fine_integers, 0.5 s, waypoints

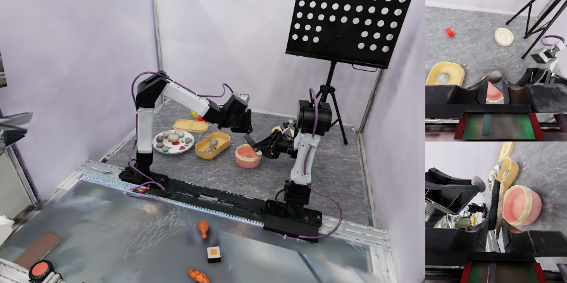R 246 -118 104, 30 94 -18, 33 -27 -90, 32. L 295 -59 158, 86 -28 -42, -19 -95 23, 32. Camera -778 -256 817, 79 26 -56, 32 -95 0
24594,-11837,10351,-17747,-855,-5204,3212,29467,-5944,15779,24208,-647,14820,3186

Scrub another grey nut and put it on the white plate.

24599,-11844,10337,-17745,-859,-5211,0,29803,-5887,17237,23532,262,15286,0
